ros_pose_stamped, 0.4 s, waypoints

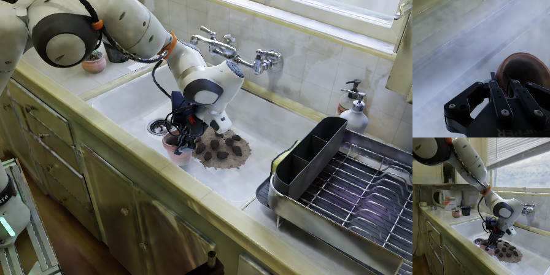R 530 -23 115, -40 29 -87, 46 88 9, 14. Camera 91 -843 918, 43 64 -63, 83 -56 0
pose: {position: {x: 0.5298, y: -0.0227, z: 0.1146}, orientation: {x: -0.221, y: -0.941, z: -0.101, w: 0.236}}
gripper: {position: 0.0140}

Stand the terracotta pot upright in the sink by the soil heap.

pose: {position: {x: 0.5299, y: -0.0132, z: 0.1009}, orientation: {x: -0.215, y: -0.934, z: -0.132, w: 0.254}}
gripper: {position: 0.0000}
